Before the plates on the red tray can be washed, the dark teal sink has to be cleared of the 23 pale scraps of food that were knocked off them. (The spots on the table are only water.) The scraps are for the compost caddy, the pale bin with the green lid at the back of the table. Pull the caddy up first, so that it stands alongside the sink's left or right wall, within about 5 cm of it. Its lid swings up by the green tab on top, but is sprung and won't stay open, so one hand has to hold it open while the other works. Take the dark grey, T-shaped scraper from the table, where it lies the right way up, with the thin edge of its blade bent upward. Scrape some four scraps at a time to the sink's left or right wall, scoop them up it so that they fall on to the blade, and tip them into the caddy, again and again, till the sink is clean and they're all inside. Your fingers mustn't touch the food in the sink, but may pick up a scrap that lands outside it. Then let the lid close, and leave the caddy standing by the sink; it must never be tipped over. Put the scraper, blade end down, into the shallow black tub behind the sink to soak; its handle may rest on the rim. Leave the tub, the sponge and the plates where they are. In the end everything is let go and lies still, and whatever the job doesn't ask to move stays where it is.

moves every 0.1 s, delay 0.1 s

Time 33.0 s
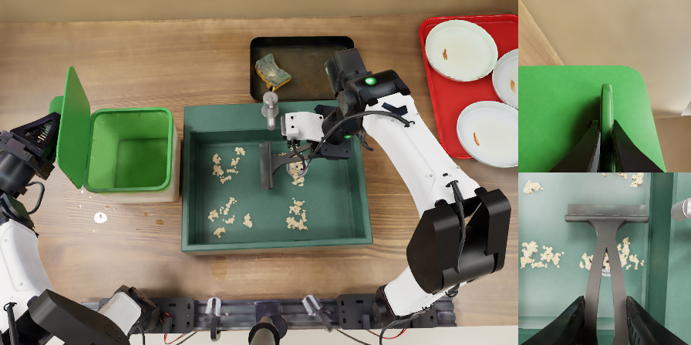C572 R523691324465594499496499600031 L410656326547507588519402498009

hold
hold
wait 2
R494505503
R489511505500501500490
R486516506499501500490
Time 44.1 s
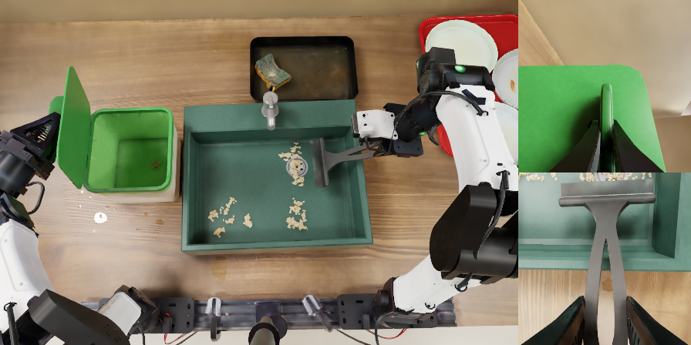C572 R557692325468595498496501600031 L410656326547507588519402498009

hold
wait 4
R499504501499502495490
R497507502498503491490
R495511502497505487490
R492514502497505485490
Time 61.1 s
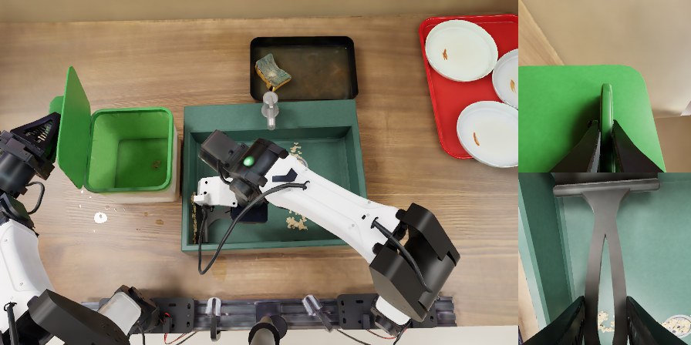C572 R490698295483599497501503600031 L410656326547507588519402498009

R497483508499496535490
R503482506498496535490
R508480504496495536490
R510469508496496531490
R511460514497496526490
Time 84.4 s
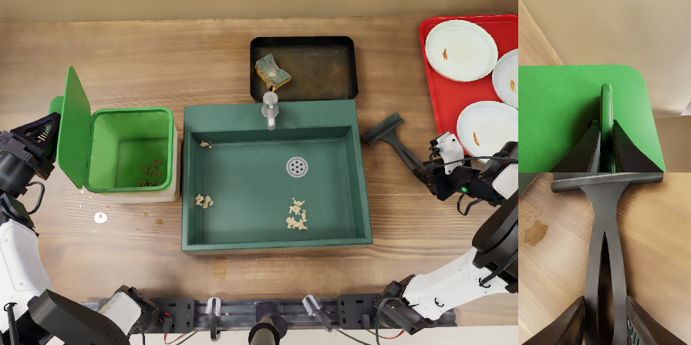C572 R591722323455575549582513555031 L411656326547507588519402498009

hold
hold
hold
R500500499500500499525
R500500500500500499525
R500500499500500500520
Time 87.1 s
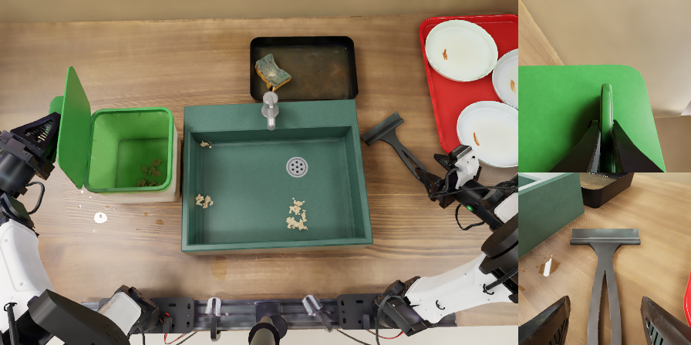C572 R591713324448541575582501557055 L411656326547507588519402498009

hold
R501509500
R501517500
R500523499
R499524498
R500520499499500500494
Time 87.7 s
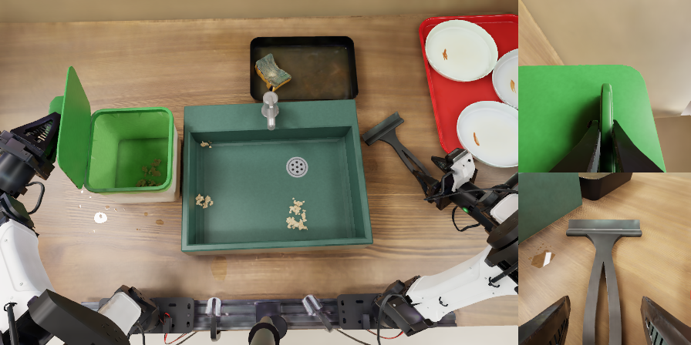C572 R591719324448541575582500557055 L411656326547507588519402498009

R500517499499500500494
R500510499
R500505499
hold
hold
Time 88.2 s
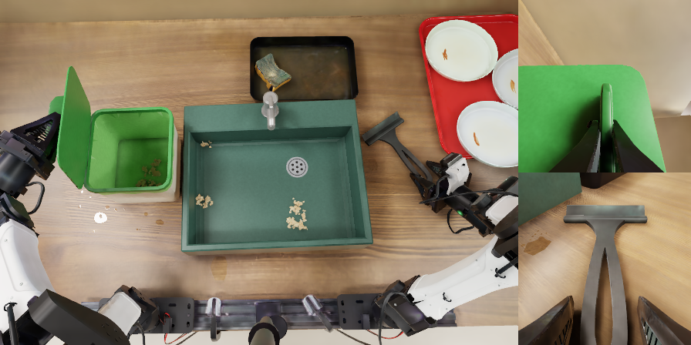C572 R591723324448541575582500557049 L411656326547507588519402498009

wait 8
R500502500499500500460
R500502500499500500460
R501502501499500500470
R501501501499500499470
R501501501499500499470
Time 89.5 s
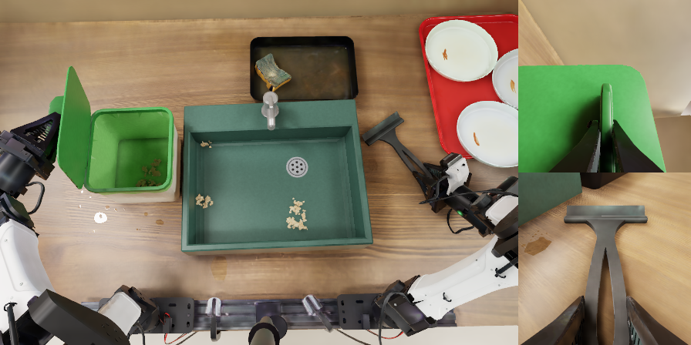C572 R591723324447541575582500557031 L411656326547507588519402498009

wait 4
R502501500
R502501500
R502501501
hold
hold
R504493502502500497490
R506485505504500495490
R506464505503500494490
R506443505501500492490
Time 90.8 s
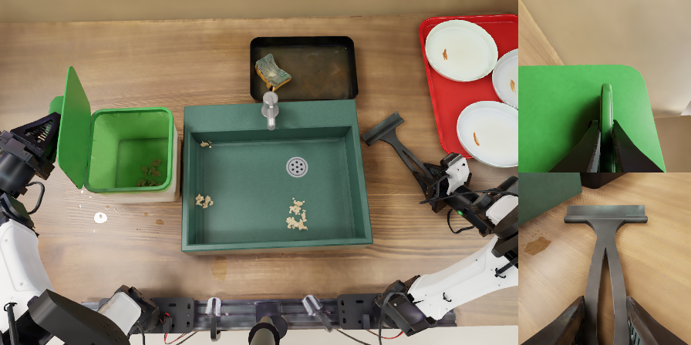C572 R591723324448542574582501557031 L411656326547507588519402498009

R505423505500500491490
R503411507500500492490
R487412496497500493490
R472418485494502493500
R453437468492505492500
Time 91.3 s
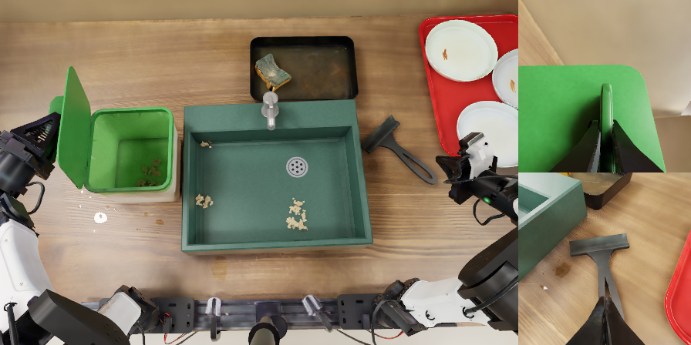C572 R590697320452556568583503556000 L411656326547507588519402498009

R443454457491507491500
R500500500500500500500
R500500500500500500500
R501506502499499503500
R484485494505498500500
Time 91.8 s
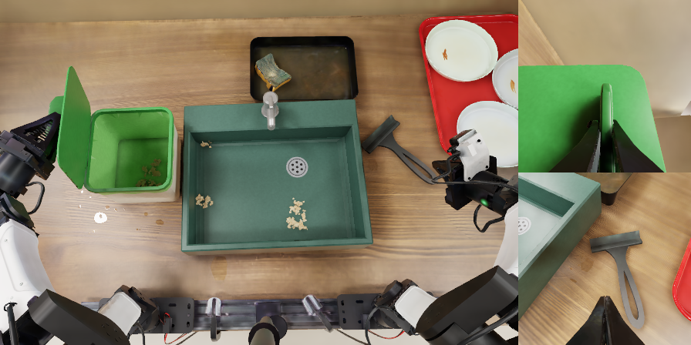C572 R584688313460567562585501553000 L411656326547507588519402498009

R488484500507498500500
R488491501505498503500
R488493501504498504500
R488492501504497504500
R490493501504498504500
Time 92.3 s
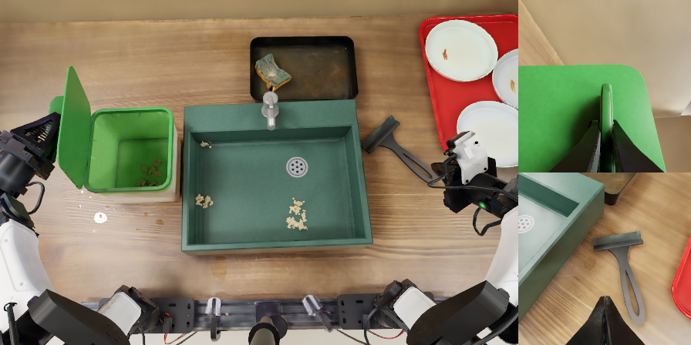C572 R583685312462568563584498554000 L411656326547507588519402498009

R492494501504498503500
R494496500502499503500
R497498500
hold
hold
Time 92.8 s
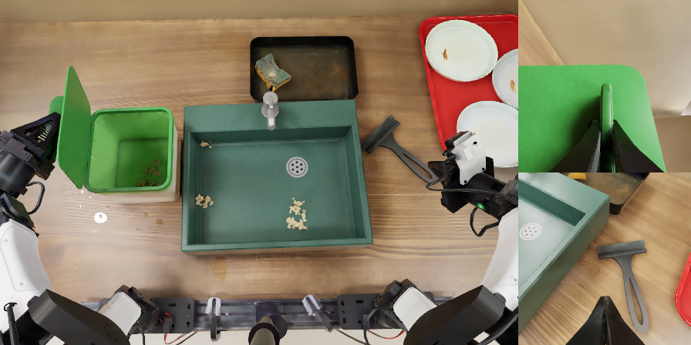C572 R580684313459564565583498555000 L411656326547507588519402498009

hold
hold
R503508505501498502514
R507514511503495503510
R513530520507489506525
R518540525512486508517
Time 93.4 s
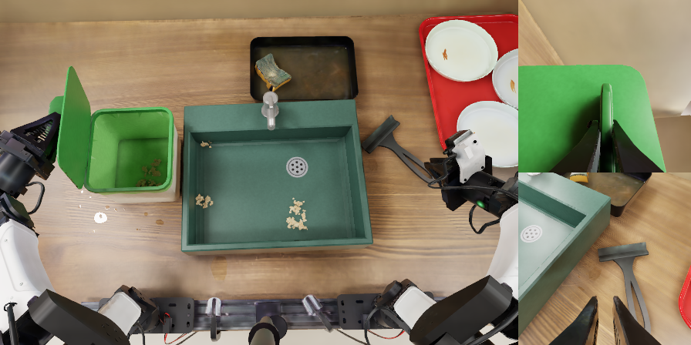C572 R581687315454562564582501557016 L411656326547507588519402498009

R521545526517485509528
R522542525522487508520
R520530522523490504517
R516521517522493502509
R513507512517496499500
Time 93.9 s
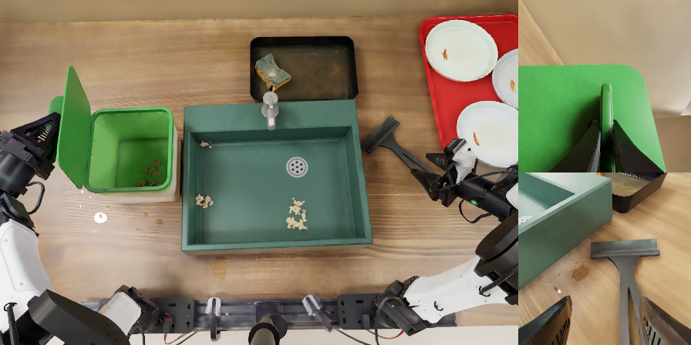C572 R585708322436544563572506569054 L411656326547507588519402498009

R512499509512498497500
R511496508508499496500
R511497507506500496500
R511498506505500497500
R510499505504500497500
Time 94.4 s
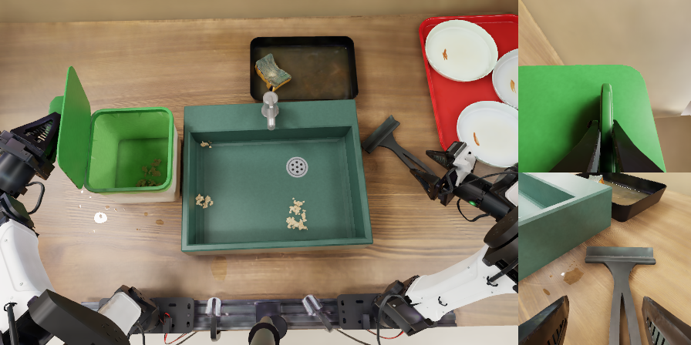C572 R586709324434538565570500571056 L411656326547507588519402498009

R508501503503500498500
R504502501
R502501501
hold
hold
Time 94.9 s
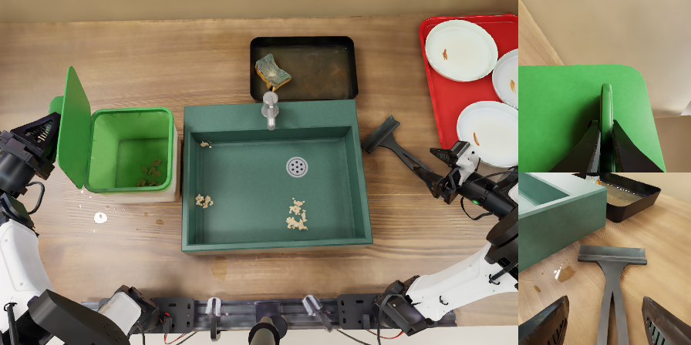C572 R588709325435537566570496571056 L411656326547507588519402498009

hold
hold
R504508499498501500500
R509515498497502500500
R513524497495503500500
R515530497494503499500
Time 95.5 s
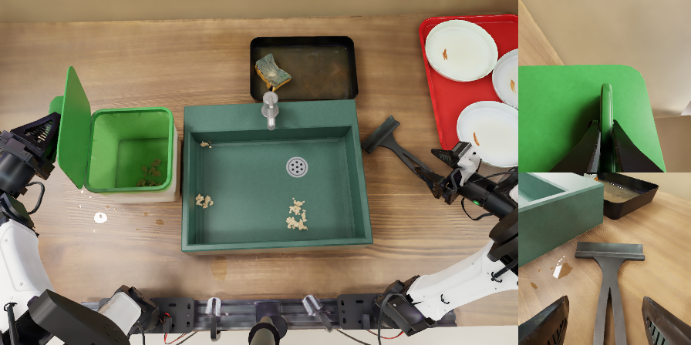C572 R590711325435537567571498570056 L411656326547507588519402498009

R511530497495501498495
R507527497496500498495
R503523497497500497495
R501520498498500497500
R499514497497500498500
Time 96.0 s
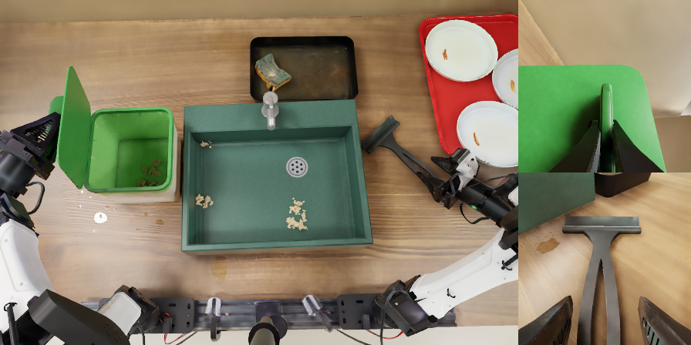C572 R594721325437539567572498569050 L411656326547507588519402498009

R497510495496500500500
R497507495496500500500
R497507495496500500500
R497507495496500500500
R496507495496500500500
R497506496497500501500
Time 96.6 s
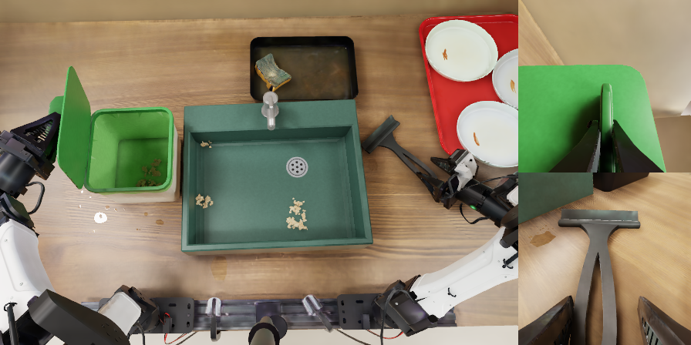C572 R594722325437540567572498569050 L411656326547507588519402498009

R496504496
R496503497
R497501497
R498501498
R499501498
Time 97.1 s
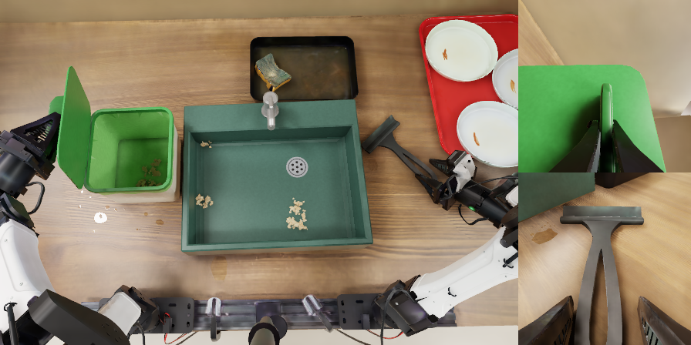C572 R594723324437541566572499569050 L411656326547507588519402498009

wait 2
R498501498499500500490
R497501497499500499490
R499501498500500499460
R500501499499500498460
R501501500499499498469
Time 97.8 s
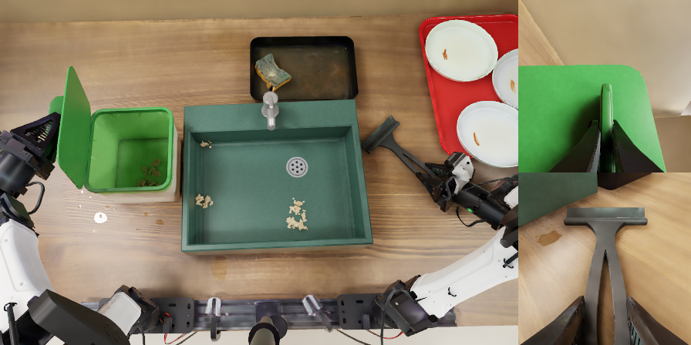C572 R593723323437539567573501569032 L411656326547507588519402498009

R501501500499499498469
R502501500500499497469
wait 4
R504491503502500495490
R507482505504500493490
R506459504502500492490
R504439503499500492490
R502420504498501494490
R502411508498501494490
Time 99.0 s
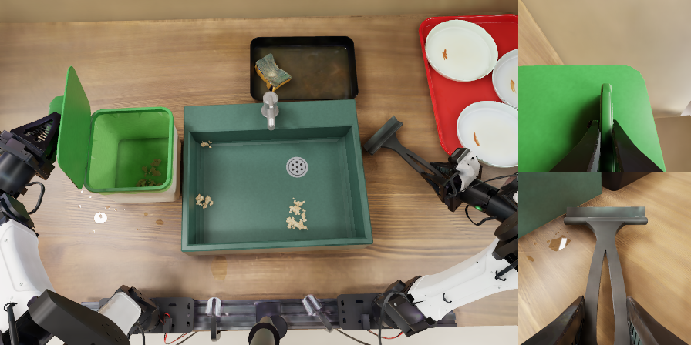C572 R593714321439549563572500569032 L411656326547507588519402498009

R482416495495505494490
R462425480492508493490
R437443461489513494490
R423461449486517495490
R413475447483521497490
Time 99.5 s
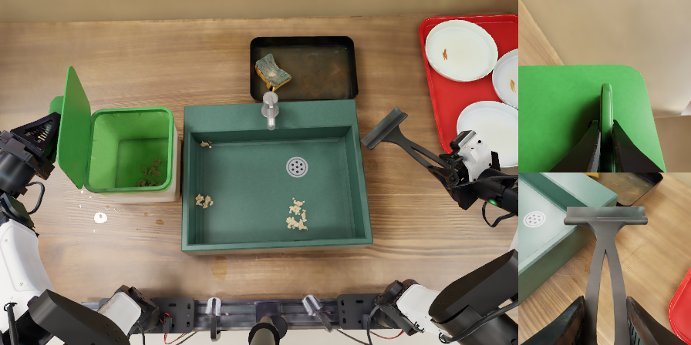C572 R580684312453565560575494566032 L411656326547507588519402498009

R411480451481524498490
R408486466481529501490
R409493478479537503490
R402498493478543502490
R389490504483547500490
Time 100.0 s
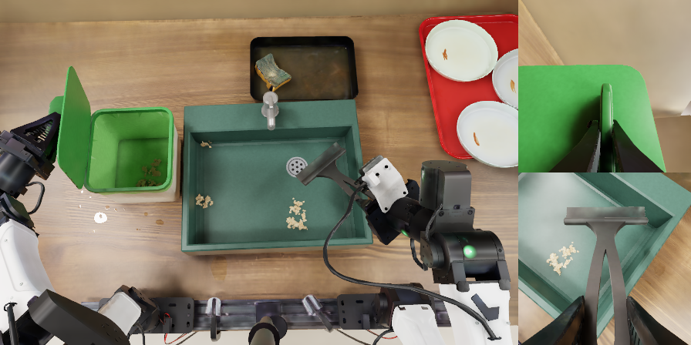C572 R543678294467582547578496562032 L411656326547507588519402498009

R374483515487549499490
R362483518490550499490
R367491525493548500490
R380501531494544503490
R414508537496537507490
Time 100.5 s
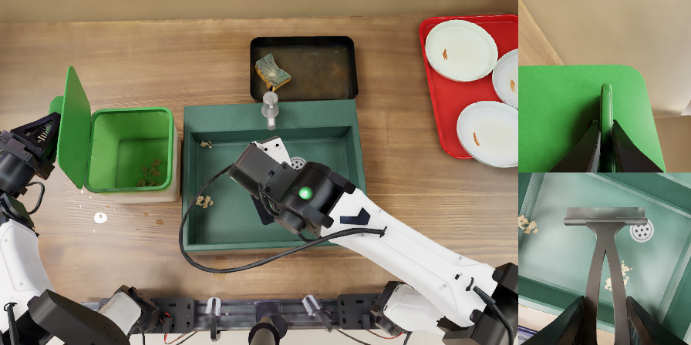C572 R500679298496594535594492533032 L411656326547507588519402498009

R445507537496528508490
R460504531497519508490
R467506526496513507490
R479504513496508506490
R486501505497505506490
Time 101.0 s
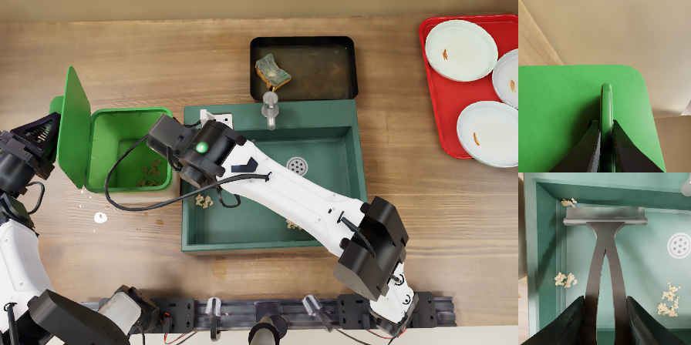C572 R479684311505595532599493507032 L411656326547507588519402498009

R490497499497503507490
R490496499497503506490
R491496499497503506490
R491497499498503506490
R493500498498502505490
